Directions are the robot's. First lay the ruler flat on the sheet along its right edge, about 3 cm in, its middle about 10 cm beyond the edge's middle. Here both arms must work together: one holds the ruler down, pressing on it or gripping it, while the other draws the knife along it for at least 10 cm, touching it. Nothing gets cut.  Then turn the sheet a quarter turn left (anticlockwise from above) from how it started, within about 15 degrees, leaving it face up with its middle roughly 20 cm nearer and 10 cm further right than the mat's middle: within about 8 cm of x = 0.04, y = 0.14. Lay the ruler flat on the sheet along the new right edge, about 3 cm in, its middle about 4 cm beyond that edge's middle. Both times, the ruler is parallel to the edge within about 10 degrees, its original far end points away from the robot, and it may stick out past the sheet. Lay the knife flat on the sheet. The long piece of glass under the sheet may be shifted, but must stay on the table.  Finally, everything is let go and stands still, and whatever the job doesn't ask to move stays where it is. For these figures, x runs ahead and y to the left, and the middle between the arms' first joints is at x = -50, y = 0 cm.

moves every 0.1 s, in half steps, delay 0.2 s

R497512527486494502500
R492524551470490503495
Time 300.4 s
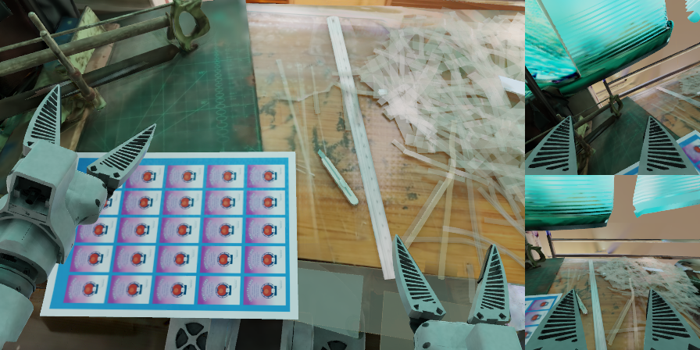C567 R559648285511533594599500489118e521613126 L442621326511534593589537476119e422652205

R488520572464486502491e591726719
R487520582470484499493e633700745
R493508563478488499500e662640703
R505492542483492494500e673576655
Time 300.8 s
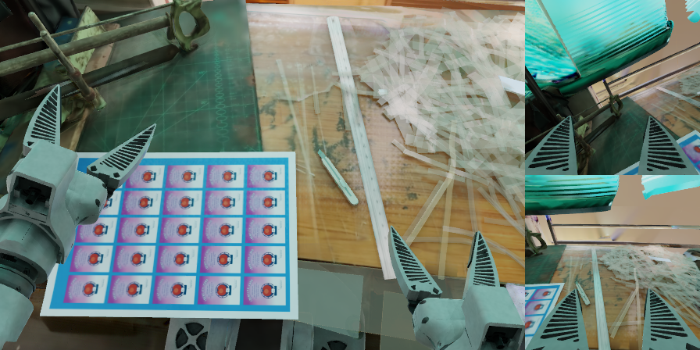C567 R556655292503550587600502495109e532633143 L442621326511534593589537476119e422652205

R505504548473492493500e729532687
R503520562461488492500e835438683
R514514553465490490500e811418652
R531524561452492489491e850332675
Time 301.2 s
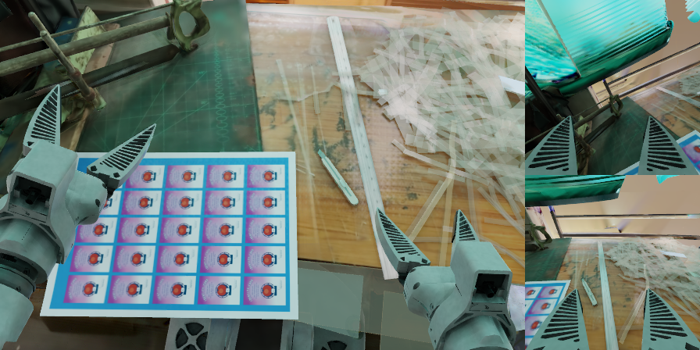C567 R553656299499555584600504499109e551645163 L442621326511534593589537476119e422652205

R542542568442494486491e846252706
R560542552446502486500e776256680
R583550561441508481496e712250701
R589550576441510479500e634298720
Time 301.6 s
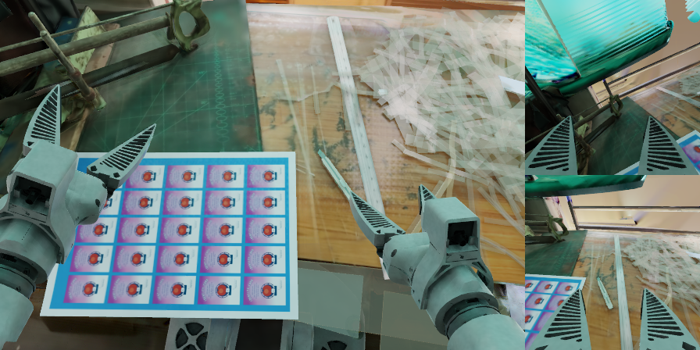C567 R542658307487563576599506512099e583635180 L442621326511534593589537476119e422652205

R608514580461514476500e576348672
R593502594465514480495e540368671
R570500605466510484495e512378680
R554492601470508487500e498392661
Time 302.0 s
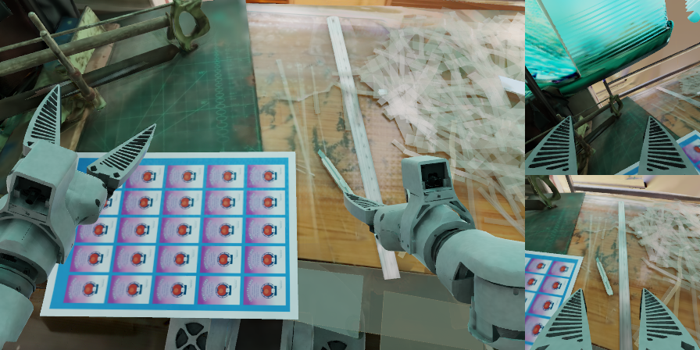C567 R543670312488582556599504514094e604613206 L442621326511534593589537476119e422652205

R541494610468506488495e476398674
R528498618466504488495e451408685
R517496617470502487500e434420677
R507496616475498489495e416434663
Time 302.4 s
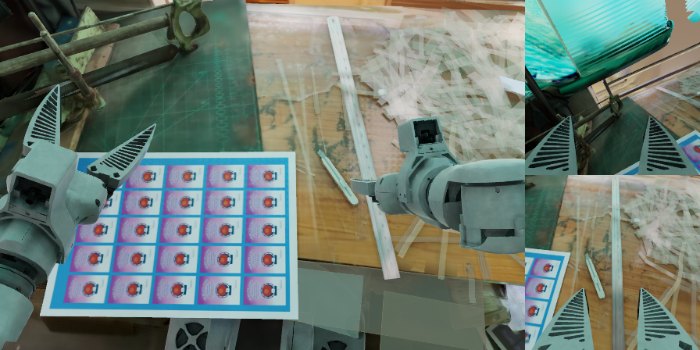C567 R547678322492593537599504511085e601602230 L442621326511534593589537476119e422652205

R490494610483496492495e407452633
R476514575486496498500
R481514544490498499500
R487520528494498499500
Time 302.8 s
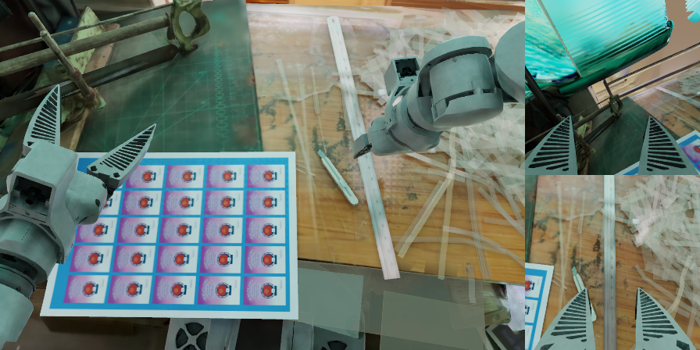C567 R548681338497597522599500511079e589594253 L442621326511534593589537476119e422652205

R493526525e463482530
R494528521496500498500e469478526
R497508530
R495504527
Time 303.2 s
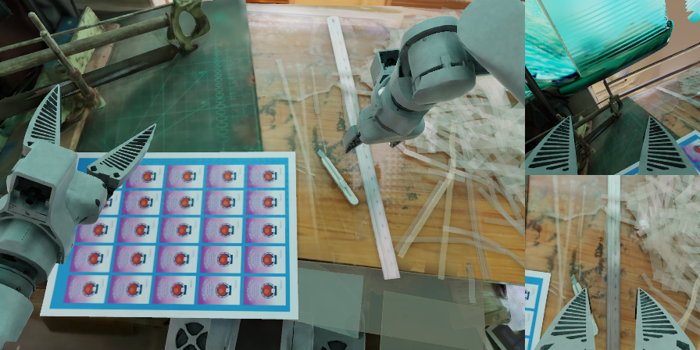C567 R545687343497599517599501512079e579593261 L442621326511534593589537476119e422652205

R497512512498498498500
R501512506
R498510504e487488510
R501510506e489486509
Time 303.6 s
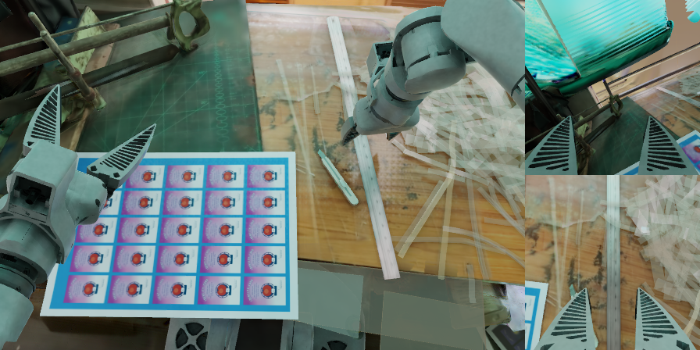C567 R545689348498599517599500512079e573591265 L442621326511534593589537476119e422652205

R498500514
R500502514
R501504508
R500504502
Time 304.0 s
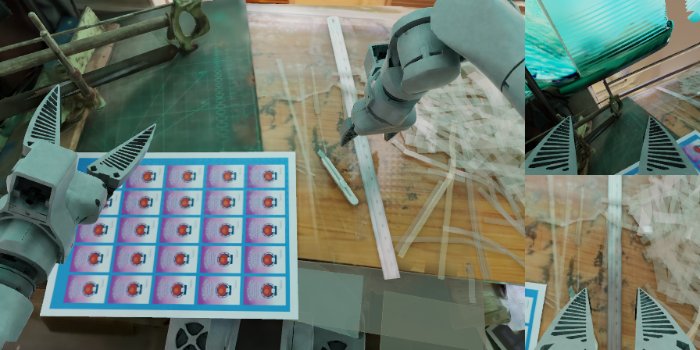C567 R544690348498599516599500512079e571590266 L442621326511534593589537476119e422652205

Re493492505
R504502500e493492505
R498494504e493492505
R496496504
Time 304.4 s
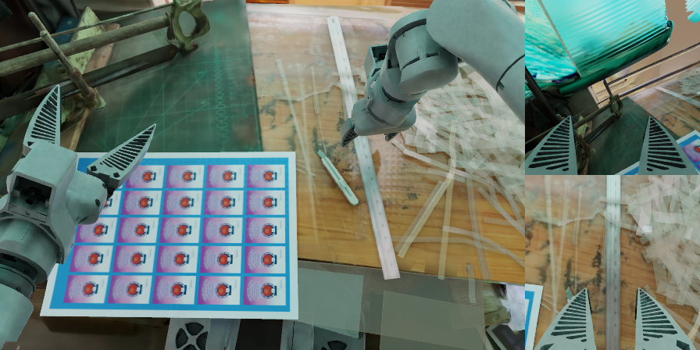C567 R545691349499599516599500512079e571590266 L442621326511534593589537476119e422652205

R498498502e491496505
hold
Re493496505
Re493496505
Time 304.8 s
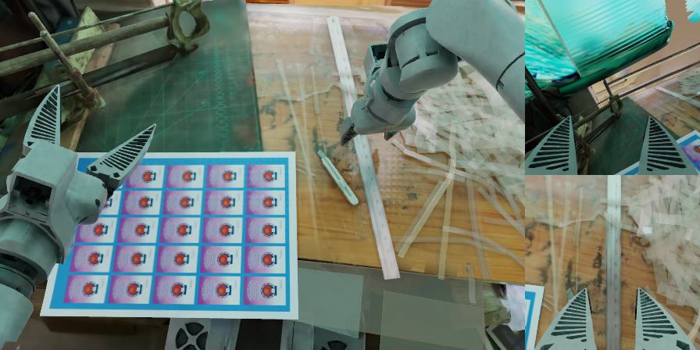C567 R545691349498599516599500512079e570590266 L442621326511534593589537476119e422652205

Re493498505
Re493498505
Re493498505
R502506500498500500500e491498505
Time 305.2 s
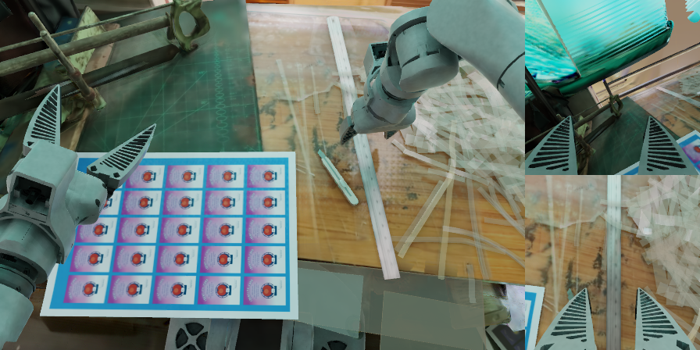C567 R545691349498599517599500512079e570590266 L442621326511534593589537476119e422652205

R502508500e489498505
R504508502
R504508502
R506510501
R506514499
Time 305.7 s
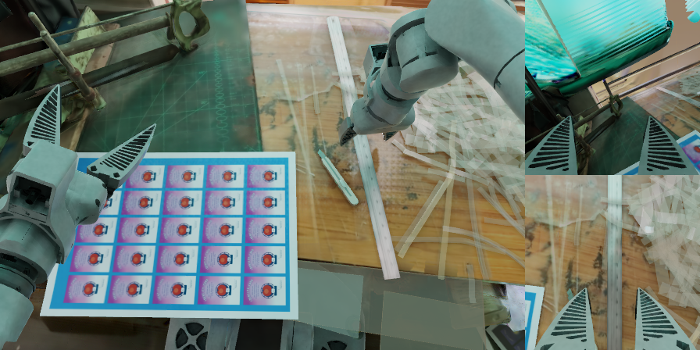C567 R544692349497599516599501512079e570590267 L442621326511534593589537476119e422652205

R506516497
R506514497498500500500
R506512497e494492505
R506512495e496490504
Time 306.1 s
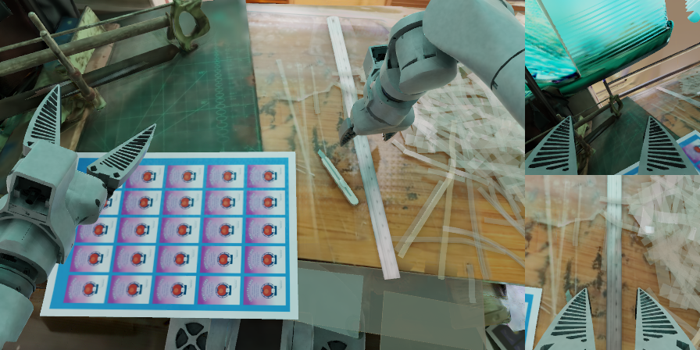C567 R544693350497599516599501512079e569590267 L442621326511534593589537476119e422652205

R499500508
R497502506
R500506502
R504508500
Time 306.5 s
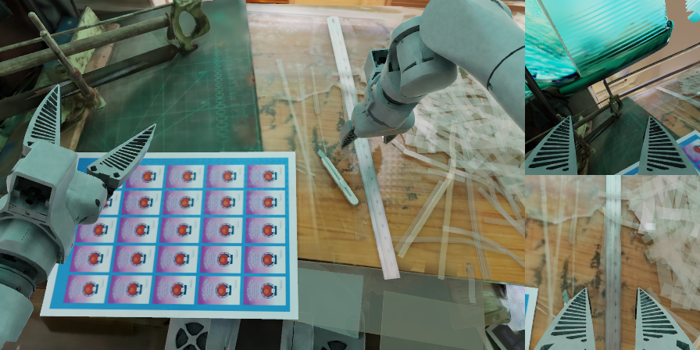C567 R545695349497599515599501512079e568589267 L442621326511534593589537476119e422652205

R506510497
R506510497
R506512497
R506512497
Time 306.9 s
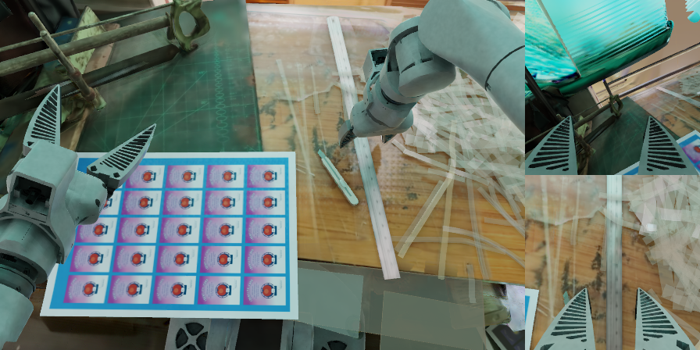C567 R544696350497599515599502512079e568590267 L442621326511534593589537476119e422652205

R504512498
R504510498e498492502
R504512498e498492502
R499500506
